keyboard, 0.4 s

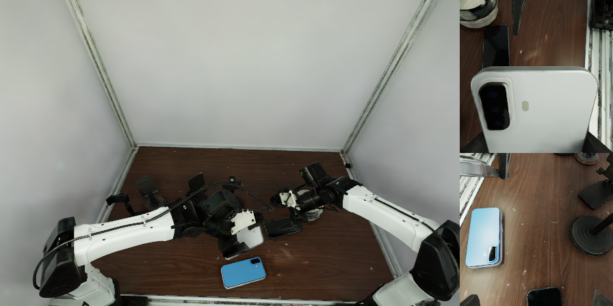R 173 696 375, -74 67 -5, -13 -6 99, 88. L 56 676 286, 66 75 5, 15 -6 -99, 71. Camera 876, 1 72 69, 100 -2 0

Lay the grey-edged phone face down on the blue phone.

R> d23 f23 w17 i2 q1 l16 L> d8 f25 s8 k1 q1 j14 x14
